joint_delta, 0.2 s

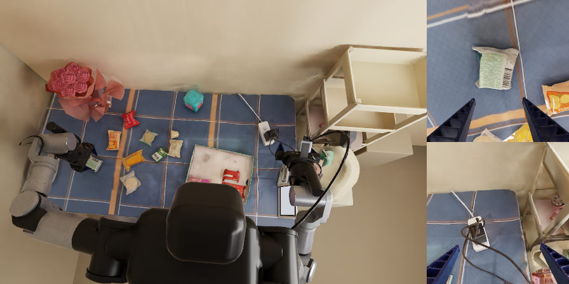R joints 6 -22 -24 -141 -35 76 -88, 392 -352 231, 83 0 -55, 1 -100 0, 103. L joints -16 78 -22 -72 85 72 21, 294 532 72, 0 0 -100, 98 -22 0, 64. Camera 73 -32 1234, 29 1 -96, 7 -100 1

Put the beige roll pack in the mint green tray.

L488512517486515522300501
